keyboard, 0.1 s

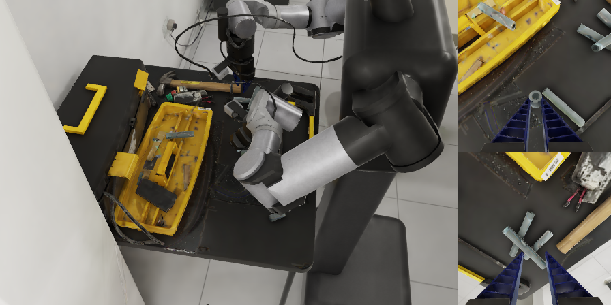R 48 975 1077, -1 100 -2, -56 1 83, 39. L 38 997 832, -33 87 36, 75 0 67, 19. Camera 1080, 1 78 63, 100 -1 0

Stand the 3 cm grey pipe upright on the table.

R> f2 s1 q1 x1 L> f4 w14 i2 e3 j2 x14
